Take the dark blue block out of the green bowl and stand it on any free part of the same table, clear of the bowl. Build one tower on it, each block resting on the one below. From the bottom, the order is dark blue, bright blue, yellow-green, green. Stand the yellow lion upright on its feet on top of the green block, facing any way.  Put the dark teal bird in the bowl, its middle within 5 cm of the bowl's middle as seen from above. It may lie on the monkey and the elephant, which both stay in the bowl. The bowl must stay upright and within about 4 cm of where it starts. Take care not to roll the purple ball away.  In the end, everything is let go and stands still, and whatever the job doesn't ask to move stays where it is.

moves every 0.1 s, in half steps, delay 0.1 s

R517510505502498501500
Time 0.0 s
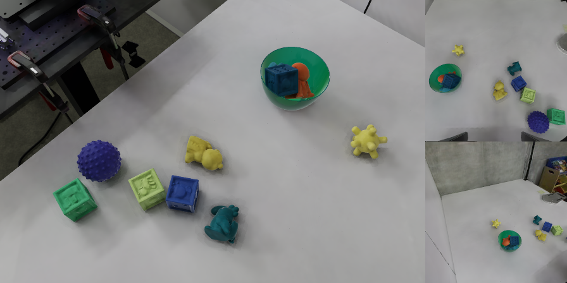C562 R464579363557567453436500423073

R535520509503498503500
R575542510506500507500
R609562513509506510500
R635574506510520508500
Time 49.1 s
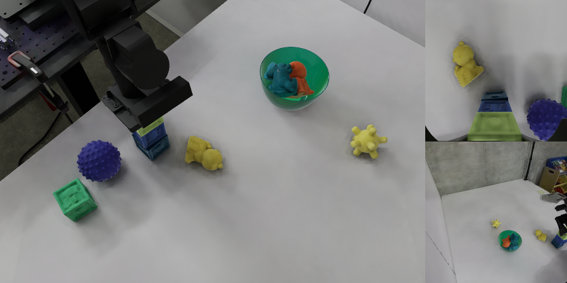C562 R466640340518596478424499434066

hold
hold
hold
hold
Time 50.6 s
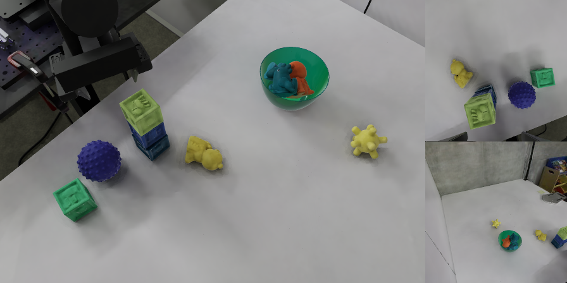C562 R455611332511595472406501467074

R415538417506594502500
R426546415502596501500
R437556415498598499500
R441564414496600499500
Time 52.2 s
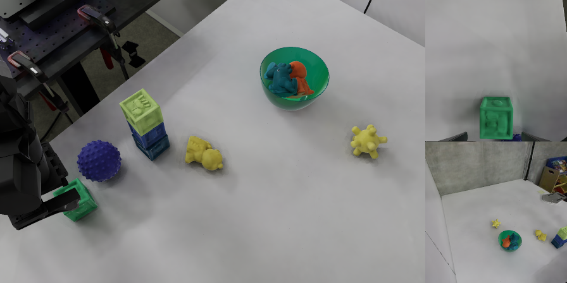C562 R432649305481597484439501579074

R496504500
R496504500
R497502501
hold
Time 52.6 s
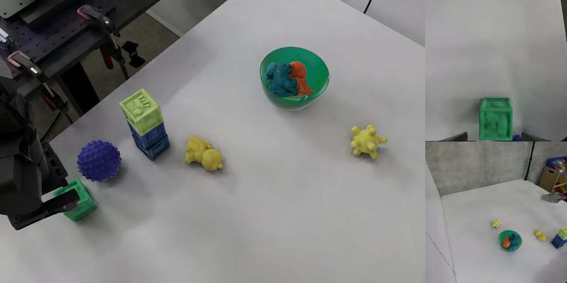C562 R432650305480597484440501580074

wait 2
R499512502
R501526503504498501500
R500538504
R500542504506498502500
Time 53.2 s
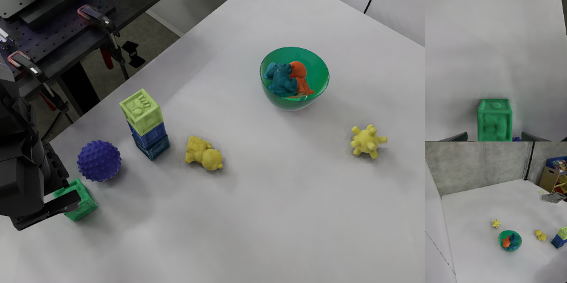C562 R431652305479597485440499580074

R503538499
R503538497
R505536493
R503536497502498501500
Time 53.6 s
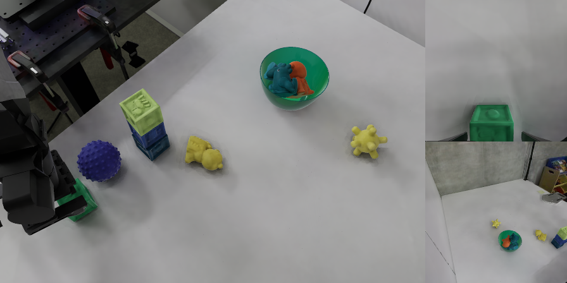C562 R431660306479597487440498580074

R503526499502498501500
R503518493498498499500
R506500485494498498500
R505492487494498498500
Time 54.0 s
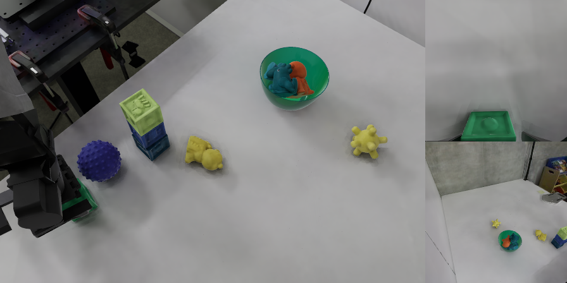C562 R431666307478597489440496580074

R506492491
R503492493
R505492493
R505492493
R505492493
R504492495
R502492494
R502492494
R504492495
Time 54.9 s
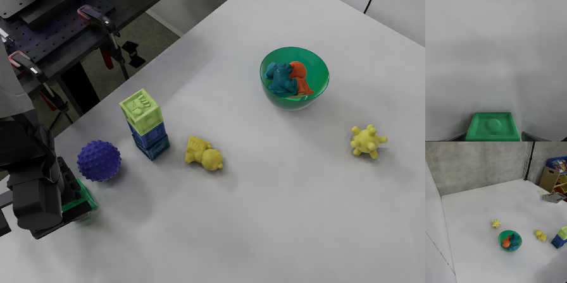C562 R431666306479597487440497580074

R503492497
R501492496
R501492496
R501492496
R503492497
R501492496
R501494496
R501494496
R501494496498500499468
R501494496498500499468
R501494496498500499482
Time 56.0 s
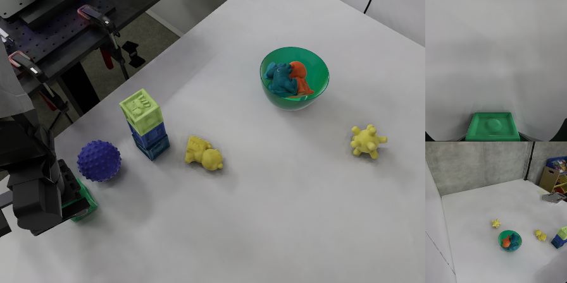C562 R431666306479597487440497580052

R501494496
R501494496
R501494496
R505448481491500496506
R509404465483500493500
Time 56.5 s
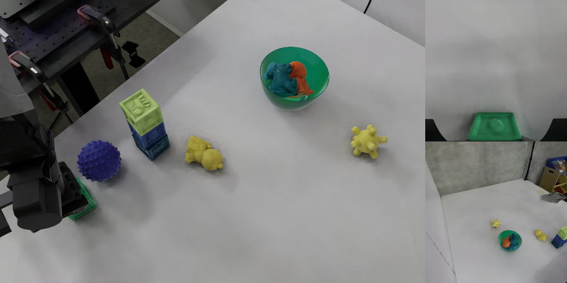C562 R431665305479597487439497580045

R496368462481502495500
R477354465483502495500
R462352481488500497500
R455354495492498499500
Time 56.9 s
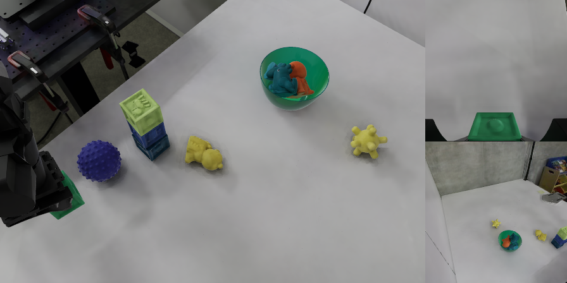C562 R430645301481596479440505580045

R475364520496492499500
R501370537498490499500
R533386558501488498500
R561400569501486498500
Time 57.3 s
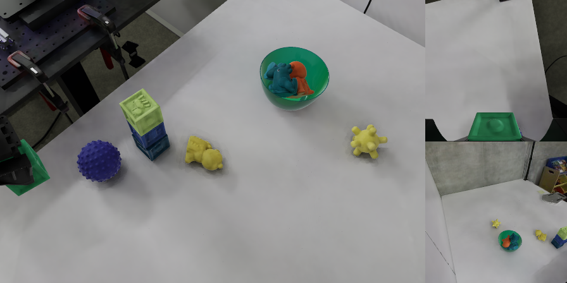C562 R425622306481596478439506579045

R595422585503486497500
R613440594503488497500
R625464599503494497500
R626482601505500498500
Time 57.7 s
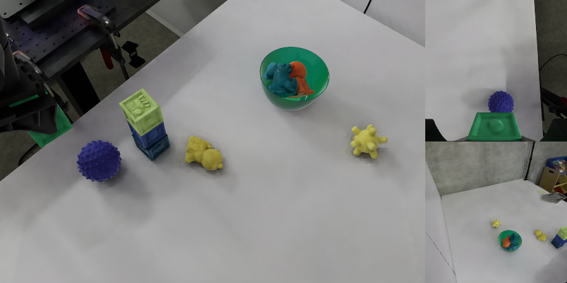C562 R440607320484596476430506571045

R617518600510506502500
R607548594514512508500
R569574570515518510500
R536596551516522513500
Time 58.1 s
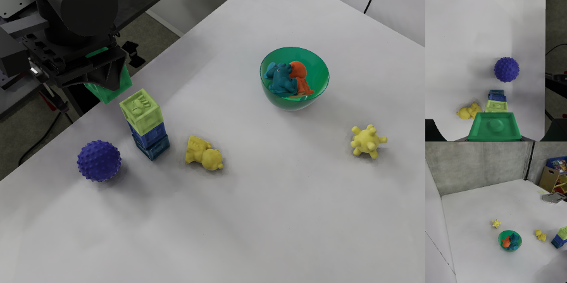C562 R460604336487597478427506568045

R509610525516522515500
R496610511514518514500
R495590502508514512500
R496574499505510509500
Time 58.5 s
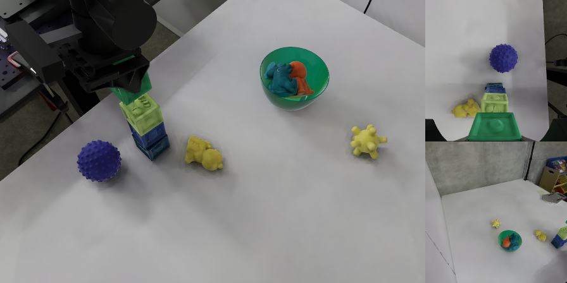C562 R464614340484597482432502573045

R496560500505506509500
R491552505508506512500
R488550508510504513500
R489548506508504512500
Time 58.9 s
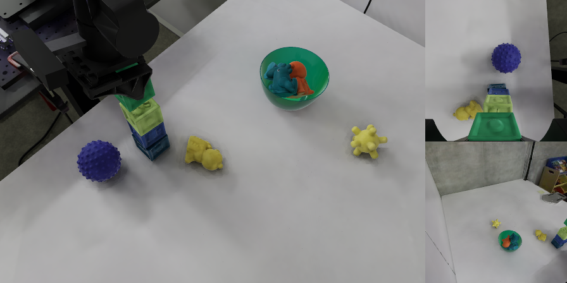C562 R465616339485597481433504574045

R488546508508504512500
R488546508508504512500
R491540507509504510500
R493526506506502507500
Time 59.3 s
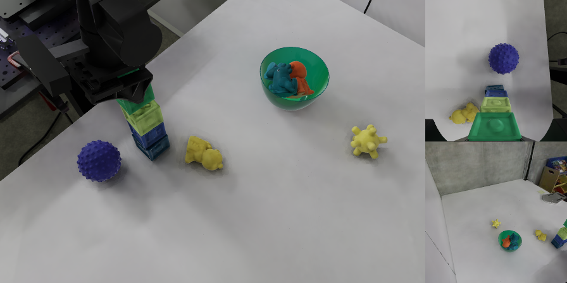C562 R465620339482597483434501575045

R497510503
hold
hold
hold
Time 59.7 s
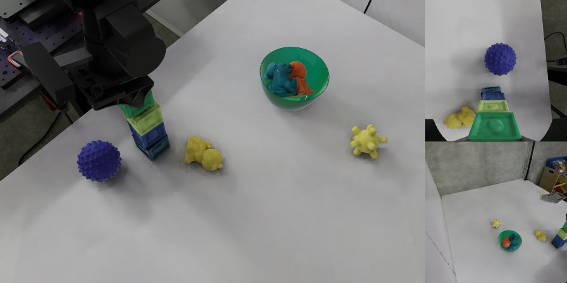C562 R464623339480597485435498576045

R505508504499498502500
R510516508501496503500
R510520508
R511522504
R507522498501498503500
R505518498
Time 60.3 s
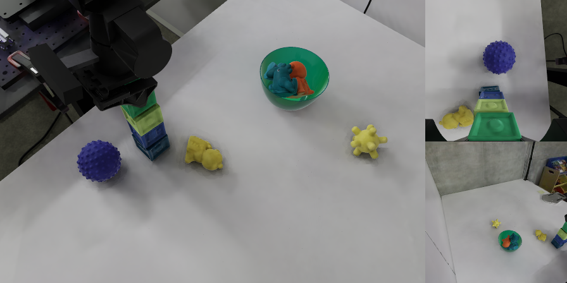C562 R465625341478597485434496575045

R508512497
R509506495
R509506495498500499528
R509506495499500497528
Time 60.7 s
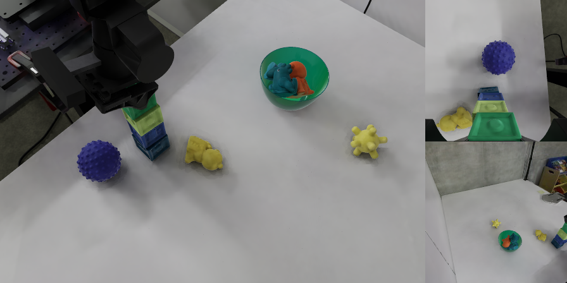C562 R465626341477596486434495575051

R509504495499498497517
R508504497
R508504497
R507504498
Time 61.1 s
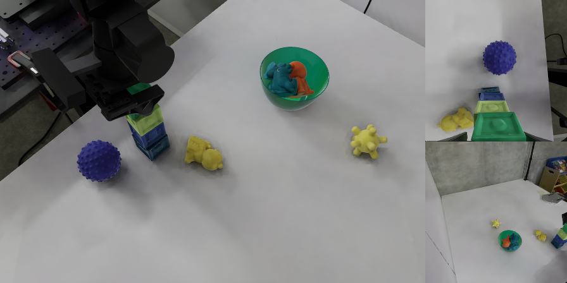C562 R465626340478596485434496575074

R515472495495498496500
R523436490491498490500
R530406478489492489500
R532388468489488489500
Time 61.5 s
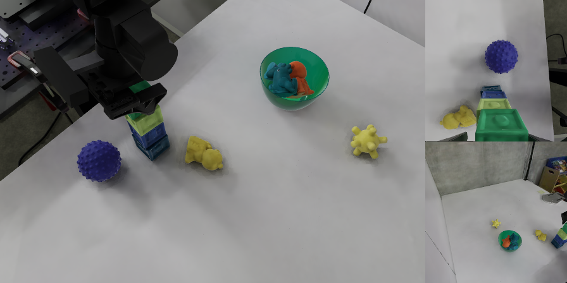C562 R466623340478596485433497574074

R512380447489470489500
R490390432492454493500
R470424430496430500500
R458454427499416504500
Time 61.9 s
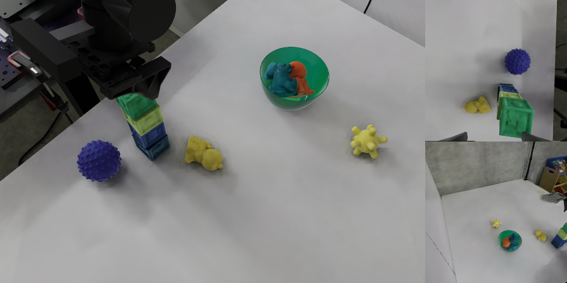C562 R469603330487596475421505561074

R486506449505400510500
R523542470507390514500
R544570502516386515500
R554576526518384516500
